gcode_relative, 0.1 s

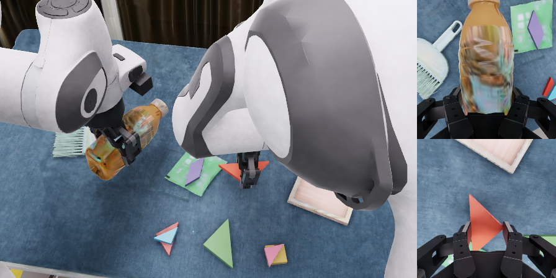R 421 -65 55, -3 1 -100, -97 -23 3, 45. L 400 170 101, 4 -3 -100, -52 -86 1, 60. Camera -90 -79 820, 60 10 -80, 16 -99 0

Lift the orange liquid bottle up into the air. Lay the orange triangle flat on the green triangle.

T1 G91 G1 X-14.1 Y3.0 Z0.2 A0.2 B0.1 C-0.5 S4.6
T2 G91 G1 X3.1 Y0.3 Z1.0 A-0.5 B-0.7 C-2.5 S20.3
